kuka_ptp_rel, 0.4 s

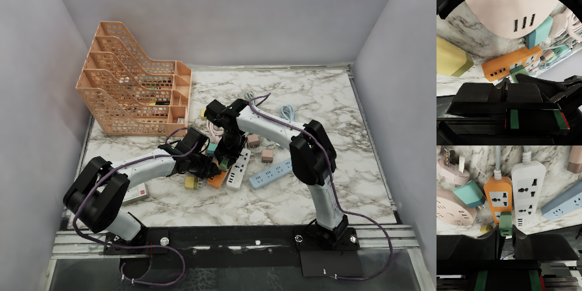R joints 46 122 101 -67 0 74, 256 12 69, 1 2 -100, -47 -88 -2, 26. L joints -40 85 43 -18 9 -99, 226 46 58, 27 -42 -87, 77 -44 45, 0. Camera -180 46 948, 50 -1 -87, -2 -100 0

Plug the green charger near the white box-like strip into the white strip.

R: GRIP(0.0)
L: PTP_REL {A1 0.04, A2 0.21, A3 0.05, A4 0.07, A5 0.07, A6 0.03}
